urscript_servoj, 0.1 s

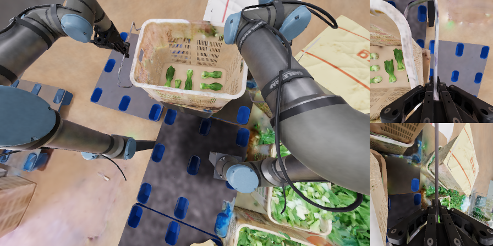R joints -74 -110 -86 -88 58 22, 622 -492 757, -2 -58 -81, -2 -81 59, 9. L joints 279 -102 -95 -72 91 191, 579 348 743, -1 4 -100, 3 100 4, 10. Camera 130 -143 1295, 15 11 -98, 17 -98 -8
servoj([-1.2869, -1.9188, -1.4989, -1.5396, 1.0057, 0.3875]) # right
rq_move(229) # right
servoj([4.8717, -1.7820, -1.6569, -1.2567, 1.5877, 3.3277]) # left
rq_move(225) # left

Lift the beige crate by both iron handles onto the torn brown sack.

servoj([-1.2779, -1.9242, -1.4879, -1.5549, 1.0044, 0.4183]) # right
rq_move(254) # right
servoj([4.8731, -1.8145, -1.6083, -1.2634, 1.5897, 3.3473]) # left
rq_move(255) # left
